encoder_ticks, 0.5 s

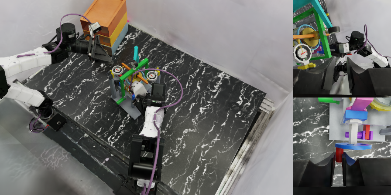R joints 29 84 54 -28 -31 -46, 267 -84 110, 15 67 -73, 99 -13 8, 15. L joints -8 65 46 10 48 -61, 294 111 298, 54 -84 -11, -27 -29 92, 26. Camera -167 -423 1105, 42 31 -85, 60 -80 1
2381,3009,2665,1734,1690,1523,15,1954,2792,2574,2157,2595,1356,26

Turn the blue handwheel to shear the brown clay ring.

2359,3001,2699,1765,1715,1476,8,1954,2792,2574,2157,2595,1356,26
